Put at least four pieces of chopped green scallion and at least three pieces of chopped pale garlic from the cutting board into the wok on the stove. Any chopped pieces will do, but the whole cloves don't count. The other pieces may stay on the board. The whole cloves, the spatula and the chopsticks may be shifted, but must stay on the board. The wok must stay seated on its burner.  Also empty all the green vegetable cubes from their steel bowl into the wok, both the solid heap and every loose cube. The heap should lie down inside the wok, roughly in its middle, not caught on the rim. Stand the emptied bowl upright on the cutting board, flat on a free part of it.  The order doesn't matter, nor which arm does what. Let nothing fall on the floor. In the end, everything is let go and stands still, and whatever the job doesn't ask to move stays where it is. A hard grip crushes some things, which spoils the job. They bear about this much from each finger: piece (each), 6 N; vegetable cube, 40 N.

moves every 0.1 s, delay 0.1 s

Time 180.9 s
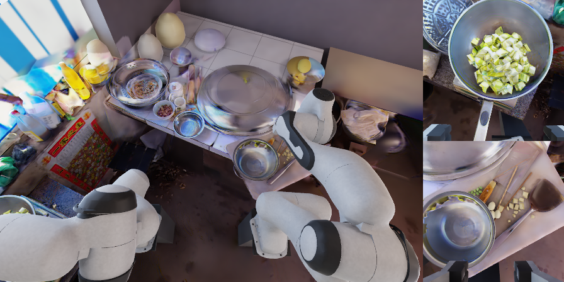C561 R594707365501600500600499493038e578623251 L329673263500600500503500600076e448627258

hold
hold
hold
hold
hold
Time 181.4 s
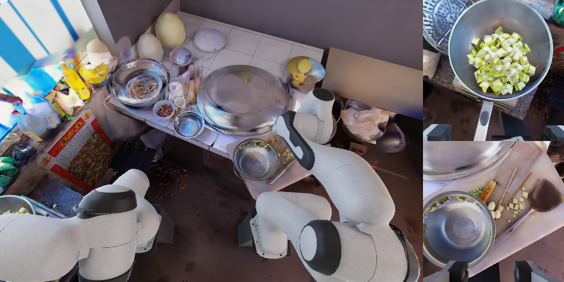C561 R594707365501600500600499493038e578623251 L329673263500600500503500600076e448627258

done
